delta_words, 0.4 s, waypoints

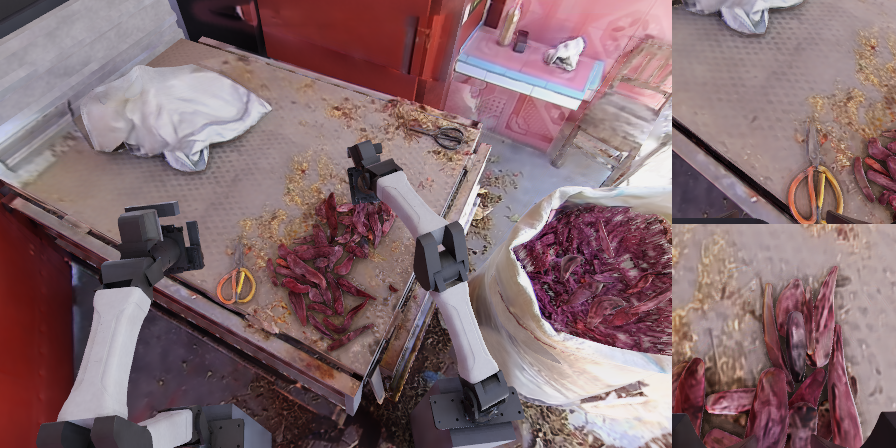R 64 903 699, -7 82 57, 99 -1 15, 45. L -357 756 429, -7 69 72, 99 -2 11, 73. Camera 971, -2 82 57, 100 3 0

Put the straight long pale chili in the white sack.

R left 7 up 14 away 7 tipaway 2 cw 1 tipleft 2 open 1 L right 0 tipaway 0
